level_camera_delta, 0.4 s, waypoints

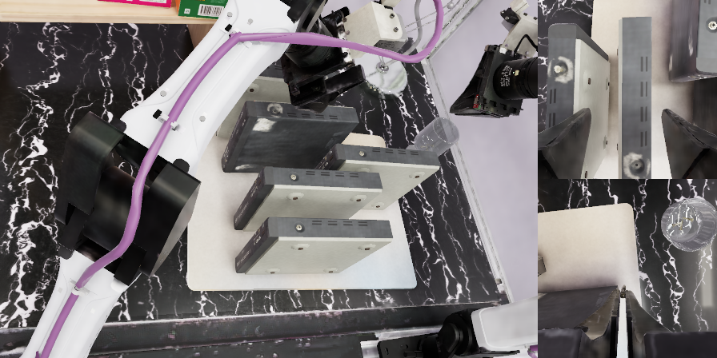R 485 467 451, -5 83 56, 100 7 -3, 5. L 218 457 415, 74 65 17, 15 8 -98, 58. Camera 697, 26 85 46, 96 -29 0

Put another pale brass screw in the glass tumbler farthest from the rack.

R578566556500513491495 L499516498495499503500
